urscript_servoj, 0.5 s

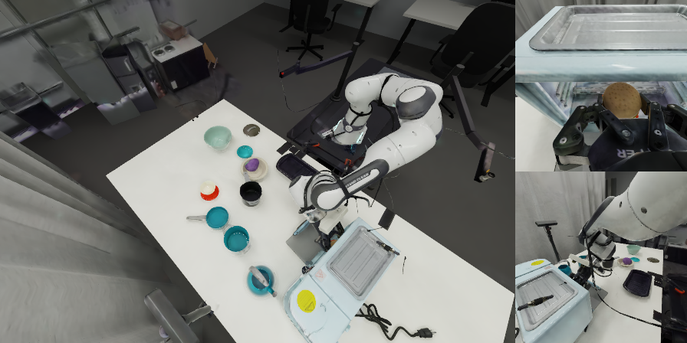R joints 58 62 -58 -106 116 91 46, 623 288 106, 10 83 -54, 99 -10 2, 65. Camera 970 154 990, -39 -36 -85, -67 74 -1
servoj([1.0122, 1.0788, -1.0075, -1.8541, 2.0226, 1.5955, 0.7974])
rq_move(66)

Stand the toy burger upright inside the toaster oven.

servoj([0.9919, 1.1197, -0.9728, -1.7876, 2.0466, 1.6240, 0.8280])
rq_move(183)
